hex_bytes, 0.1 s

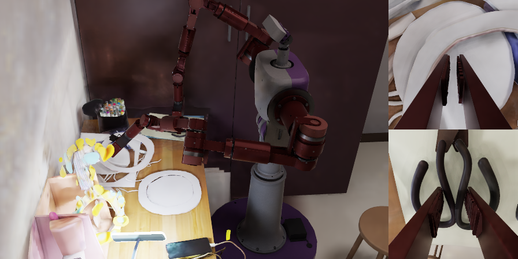R -76 1250 1823, 0 100 0, 8 0 100, 24. L -374 1209 1587, -57 77 29, 44 -1 90, 7. Camera 1272, 0 56 83, 100 0 0

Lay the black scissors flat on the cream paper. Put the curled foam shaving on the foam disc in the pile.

7FB8028227FC7F87FEFFF8117FE7EE800800800D71
